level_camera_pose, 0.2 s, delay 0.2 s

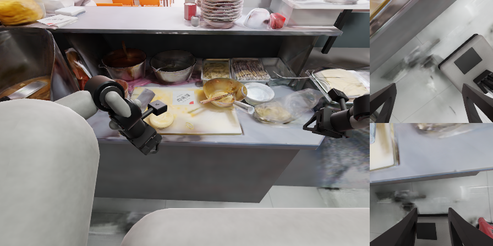R 426 459 418, -24 84 48, 94 33 -11, 35. L -118 456 354, 19 96 21, 74 0 -67, 75. Base. Camera 633, 0 72 70, 100 0 0
R607615354476584548594533489035 L470614338519596521574500433075 B500500500

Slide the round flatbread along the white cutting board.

R607615354476584548594533489036 B520499500
